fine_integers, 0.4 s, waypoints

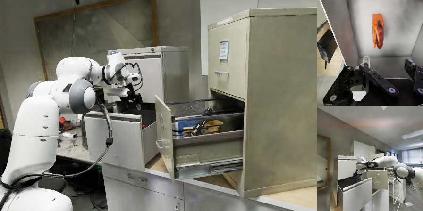R 729 225 337, 37 1 -93, -3 100 0, 72. Camera -198 -579 634, 80 55 -23, 55 -83 -6
72869,22463,33680,-438,27619,65,7241

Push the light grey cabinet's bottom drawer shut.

63439,20384,39757,-28,26337,-34,6357
